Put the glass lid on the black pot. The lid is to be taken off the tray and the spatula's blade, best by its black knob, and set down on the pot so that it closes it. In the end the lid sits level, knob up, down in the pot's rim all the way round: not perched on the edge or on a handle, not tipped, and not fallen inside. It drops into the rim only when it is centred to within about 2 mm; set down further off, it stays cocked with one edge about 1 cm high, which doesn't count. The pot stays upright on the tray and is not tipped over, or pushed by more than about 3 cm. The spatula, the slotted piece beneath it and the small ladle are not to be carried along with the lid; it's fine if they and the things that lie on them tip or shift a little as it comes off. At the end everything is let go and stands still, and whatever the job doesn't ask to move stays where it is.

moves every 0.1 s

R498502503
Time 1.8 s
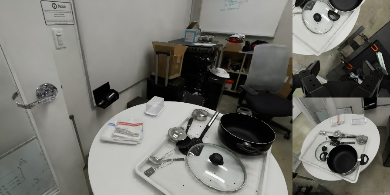C528 R623529338501600496600499503085

R493508512500503500500
R484518525500506500500
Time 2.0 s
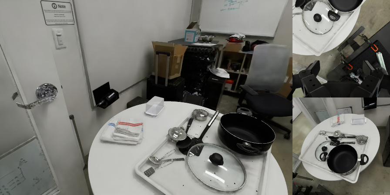C528 R623530339501600496600499502085

R474531539501510500500
R463547552501514499500
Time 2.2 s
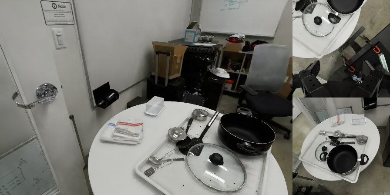C528 R620533343501600496600499499085

R453563562501517499500
R444581568501520499500
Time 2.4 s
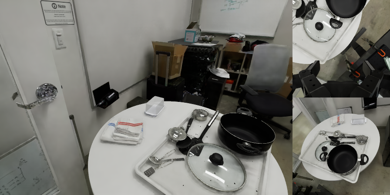C528 R615539351501600497600499492085

R437598569501523499500
R450581552501518500500
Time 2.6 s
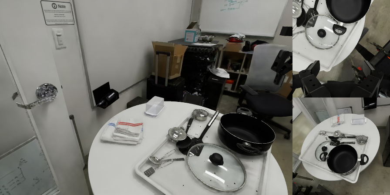C528 R608550359501600497599499483085

R448593547501520500500
R447604540501521500500
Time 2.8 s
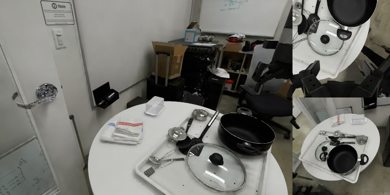C528 R602560366501600498597499475085

R443621535501523500500
R455599524501518500500
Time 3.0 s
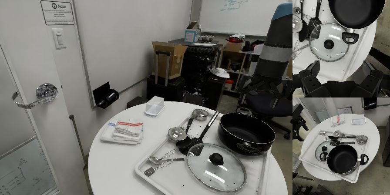C528 R595574371501600498594499466085

R456607517501519500500
R459611508501519500500
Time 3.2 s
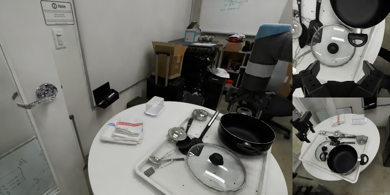C528 R590586373500600499591499459085

R461617501501520500500
R465618495501520500500
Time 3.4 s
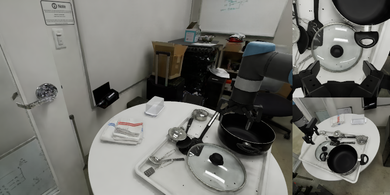C528 R585600374500600499587500451085

R471609490501518500500
R479592487500515500500
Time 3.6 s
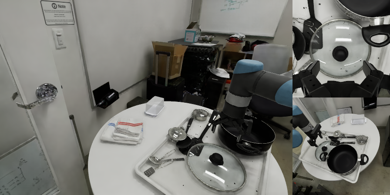C528 R581613373500600500583500445085

R486569488500511500500
R492545490500507500500
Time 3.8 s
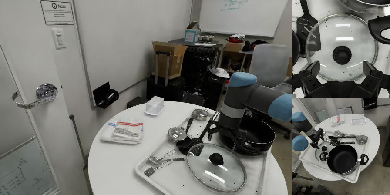C528 R579622372500600500580500440085

R496527493500504500500
R498514495
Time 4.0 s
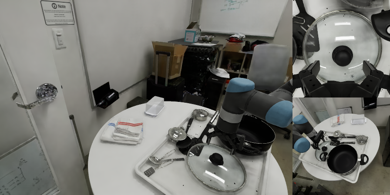C528 R578626372500600500579500439085

R499508497
R500505497
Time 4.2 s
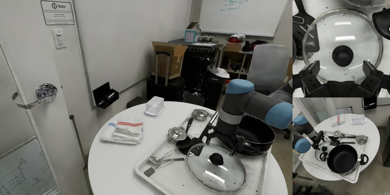C528 R578627371500600500579501438085

R501503497
R501502497
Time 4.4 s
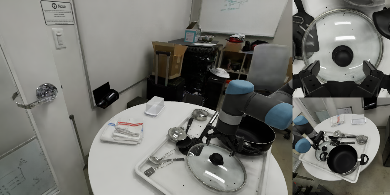C528 R578627371500600500579501438085

R501502498
R501501498
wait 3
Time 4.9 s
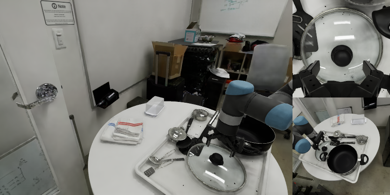C528 R578627371500600500579500438085

hold
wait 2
R500503500500500500483
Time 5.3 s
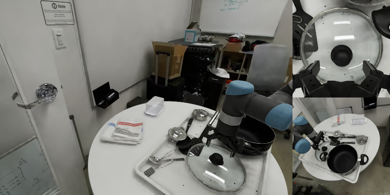C528 R578627371500600500579500438085

R500506500500500500483
R500509500500500500483
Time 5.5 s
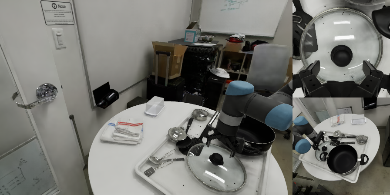C528 R578628371500600500579500438078

R500511500
R500511500
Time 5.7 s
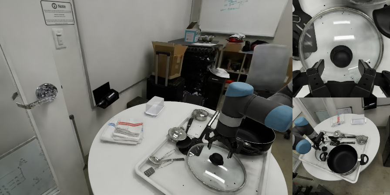C528 R578629370500600500579500438068

R500511500
R499510500
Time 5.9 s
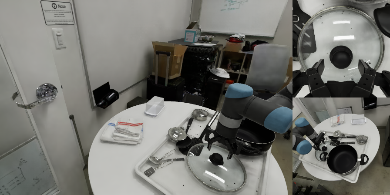C528 R578630370500600500579500438068

R499509500
R499508500
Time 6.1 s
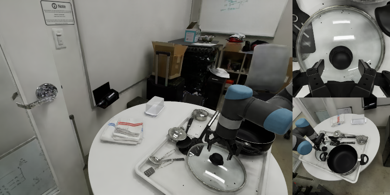C528 R578631370500600500579500438068

R499507500
R499506500
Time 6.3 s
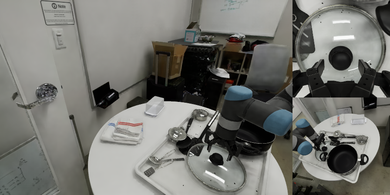C528 R578632370500600500579500438068

R499506501
R499505501
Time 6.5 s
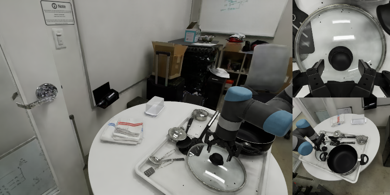C528 R578633370500600500579500438068

R499505501
R499505501
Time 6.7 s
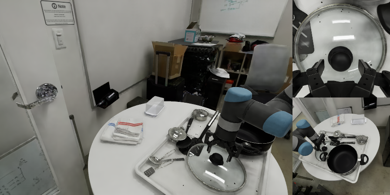C528 R578634370500600500579500438068

R499505501
R499504501
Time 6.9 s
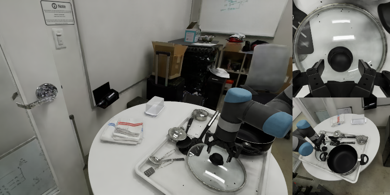C528 R578634370500600500579500438068

R499504501
R499504502
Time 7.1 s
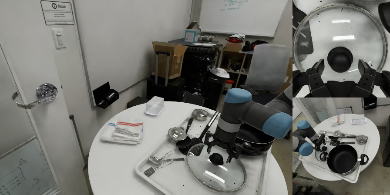C528 R578635370500600500579500438068

R499504502
R499504502
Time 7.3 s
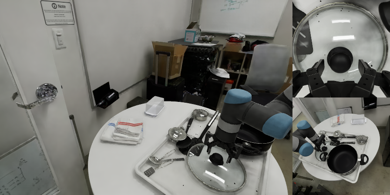C528 R579635370500600500579500438068

R498503502
R498503502
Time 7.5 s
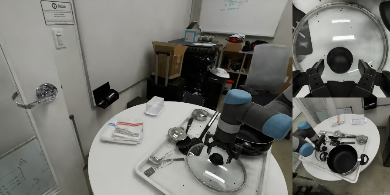C528 R579636370500600499579500438068

R498502502
R498501502
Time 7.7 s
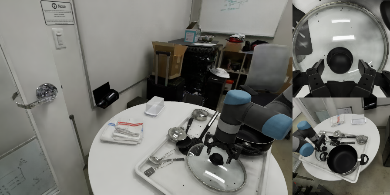C528 R579636370500600499579500438068

R499500502
R499499502
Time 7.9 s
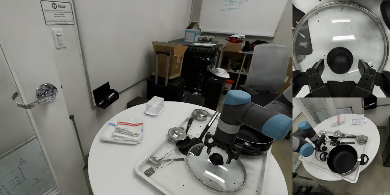C528 R578636370500600500579500438068

R499499502500500500460
R499499502500500500460
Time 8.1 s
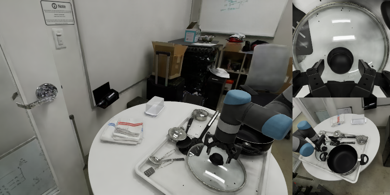C528 R578636370500600500579500438068

R499499501500500500460
R500500501500500500460
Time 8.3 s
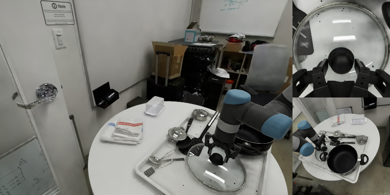C528 R578636370500600500579500438048

R500500500500500500460
R501499499500500500460
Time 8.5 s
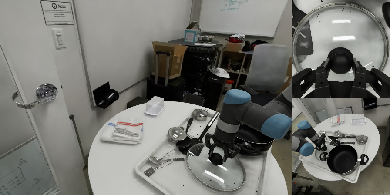C528 R578636370500600500579500438042

R501498499500500500460
R501498499500500500460
